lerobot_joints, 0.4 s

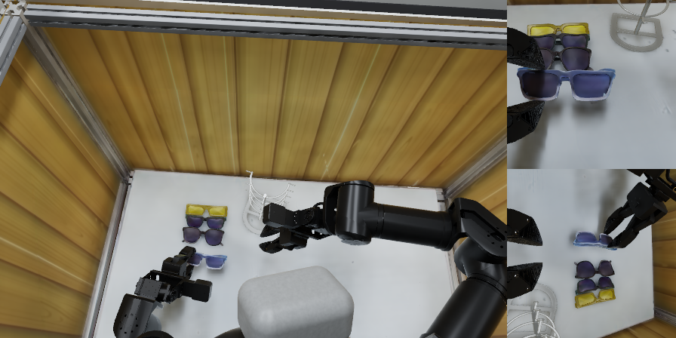R joints -87 -44 92 -125 -75 53 7, 348 22 205, 5 54 -84, 100 -9 1, 22. L joints 35 25 6 -131 -60 0 -57, 324 239 66, 51 -24 -83, -83 13 -55, 40. Camera 41 60 1270, 45 -1 -89, 2 -100 1
{"right_j1.pos": -87.1, "right_j2.pos": -43.8, "right_j3.pos": 92.1, "right_j4.pos": -124.7, "right_j5.pos": -74.9, "right_j6.pos": 52.9, "right_j7.pos": 7.4, "right_grip.pos": 24, "left_j1.pos": 35.2, "left_j2.pos": 24.9, "left_j3.pos": 5.7, "left_j4.pos": -131.2, "left_j5.pos": -60.4, "left_j6.pos": 0.3, "left_j7.pos": -56.8, "left_grip.pos": 44}

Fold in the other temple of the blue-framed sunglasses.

{"right_j1.pos": -88.1, "right_j2.pos": -45.6, "right_j3.pos": 92.8, "right_j4.pos": -127.1, "right_j5.pos": -72.8, "right_j6.pos": 53.0, "right_j7.pos": 8.6, "right_grip.pos": 25, "left_j1.pos": 31.1, "left_j2.pos": 24.6, "left_j3.pos": 4.2, "left_j4.pos": -129.5, "left_j5.pos": -61.3, "left_j6.pos": 3.1, "left_j7.pos": -61.8, "left_grip.pos": 32}
